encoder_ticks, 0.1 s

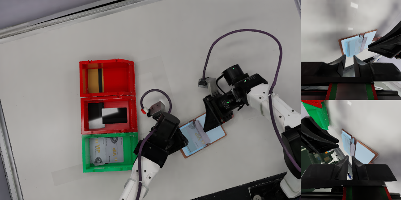R joints 10 118 71 -49 -51 -7, 272 -125 44, -21 75 -62, 15 -61 -78, 9. L joints -44 109 69 -27 15 -59, 248 -28 46, 10 -45 -89, 20 -87 46, 28. Camera 294 66 1162, 10 -3 -99, -27 -96 0
2157,3391,2856,1487,1471,1968,9,1551,3291,2834,1746,2214,1372,28

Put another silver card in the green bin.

2117,3434,2865,1449,1422,1889,9,1556,3304,2800,1805,2223,1373,29
